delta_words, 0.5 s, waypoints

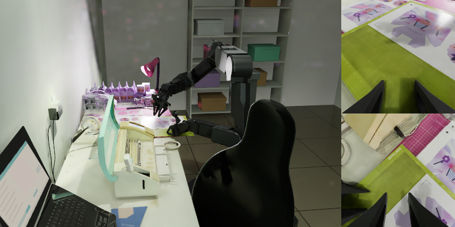R -83 692 1878, -36 83 -43, -79 -3 61, 32. L 1 789 1842, -65 50 58, 67 2 74, 45. Camera 805, 0 34 94, 100 0 0

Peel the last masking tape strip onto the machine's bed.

R right 47 down 22 away 120 tipnear 1 cw 6 open 1 L right 3 down 11 near 6 tipnear 1 tipright 1
